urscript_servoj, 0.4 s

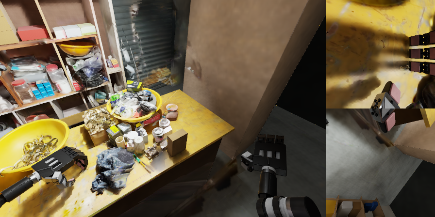R joints 97 -89 -99 -108 -61 48 32, 517 -474 145, 76 18 -62, 19 -98 -6, 117, tips -37 85 167, 69 210 227, 67 239 202, 64 257 170. L joints 49 33 147 84 11 10 109, 543 452 30, -3 -86 -52, -90 -20 38, 73, tips -25 -97 158, -9 -171 180, -13 -194 155, -16 -212 127. Torso joints 80. Base. Camera 112 -4 816, 78 -2 -62, -3 -100 0
servoj([1.6989, -1.5474, -1.7196, -1.8821, -1.0674, 0.8341, 0.5618]) # right
rq_move(0) # right
set_thumb([-0.037, 0.085, 0.167]) # right
set_index([0.069, 0.210, 0.227]) # right
set_middle([0.067, 0.239, 0.202]) # right
set_ring([0.064, 0.257, 0.170]) # right
servoj([0.8471, 0.5777, 2.5666, 1.4634, 0.1993, 0.1684, 1.9003]) # left
rq_move(101) # left
set_thumb([-0.025, -0.097, 0.158]) # left
set_index([-0.009, -0.171, 0.180]) # left
set_middle([-0.013, -0.194, 0.155]) # left
set_ring([-0.016, -0.212, 0.127]) # left
set_torso([0.080])
set_base([0.000, 0.000, 0.0000])

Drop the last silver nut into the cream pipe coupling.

set_index([0.068, 0.210, 0.227]) # right
servoj([0.9192, 0.5446, 2.5011, 1.4689, 0.1837, 0.2134, 1.9300]) # left
rq_move(103) # left
set_index([-0.008, -0.170, 0.179]) # left
set_middle([-0.014, -0.194, 0.155]) # left
set_ring([-0.016, -0.212, 0.126]) # left
set_base([0.000, 0.000, 0.0005])
